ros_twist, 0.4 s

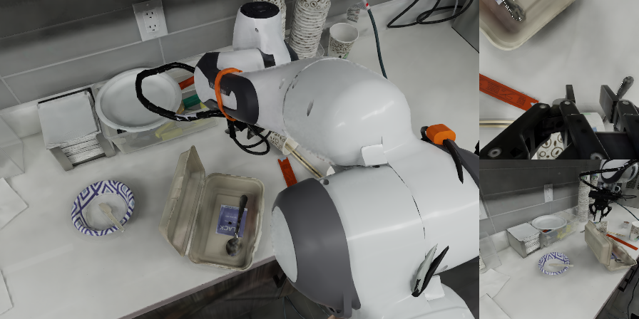R 543 -211 136, 0 6 -100, 100 9 1, 32. Camera 99 131 907, 42 -31 -85, -58 -81 0

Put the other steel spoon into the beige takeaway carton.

twist: {linear: {x: 0.114, y: -0.094, z: -0.104}, angular: {x: 0.09, y: 0.00, z: -0.70}}
gripper: {position: 0.032}
